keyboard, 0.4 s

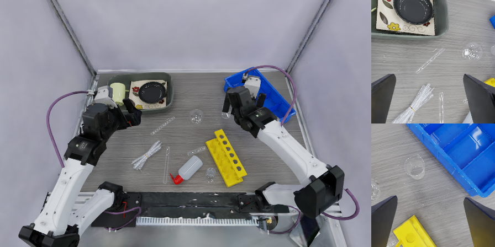R 208 712 505, 23 52 83, 97 -1 -26, 86. L -234 670 446, 17 40 90, 95 -32 -3, 86. Camera 951, -2 86 51, 100 2 0

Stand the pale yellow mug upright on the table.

R> a17 r11 s11 k2 q7 l2 L> a19 f1 w34 k1 q1 j4
